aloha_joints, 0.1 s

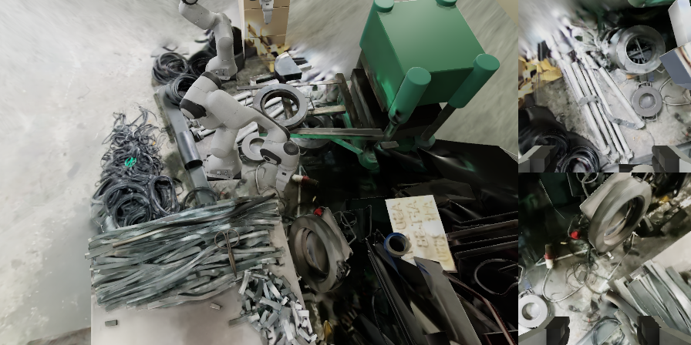R joints -19 -27 -18 -157 -11 131 43, 294 -602 265, 0 0 -100, -44 -90 0, 49. L joints 7 -46 17 -161 14 116 57, 280 518 322, 0 2 -100, 1 -100 -2, 69. Camera 105 -1332 1781, 3 45 -89, 100 -7 0
[0.128, -0.794, 0.298, -2.807, 0.251, 2.031, 1.002, 0.88, -0.339, -0.466, -0.307, -2.748, -0.186, 2.287, 0.746, 0.63]

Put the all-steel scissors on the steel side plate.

[0.129, -0.797, 0.315, -2.789, 0.245, 2.002, 1.048, 0.90, -0.345, -0.480, -0.312, -2.752, -0.185, 2.278, 0.735, 0.64]
